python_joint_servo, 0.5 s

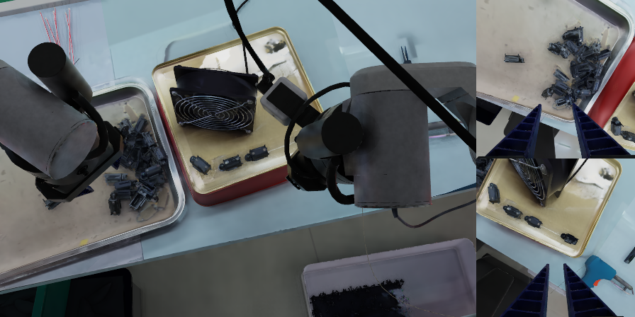R joints -69 -55 66 -118 -57 81 -46, 390 -125 138, 35 8 -93, 57 -81 14, 22. L joints -57 46 -44 -89 61 89 12, 434 175 99, 14 -2 -99, 51 -85 9, 46. Camera 157 36 855, 32 -7 -94, -22 -97 0
right.servo_j([-1.210, -0.965, 1.143, -2.065, -0.989, 1.406, -0.801])
right.gripper.move(0.022)
left.servo_j([-0.994, 0.802, -0.769, -1.545, 1.067, 1.547, 0.208])
left.gripper.move(0.046)

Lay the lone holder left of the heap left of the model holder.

right.servo_j([-1.279, -0.774, 1.165, -1.930, -0.970, 1.448, -0.758])
right.gripper.move(0.021)
left.servo_j([-0.994, 0.843, -0.780, -1.363, 1.141, 1.509, 0.427])
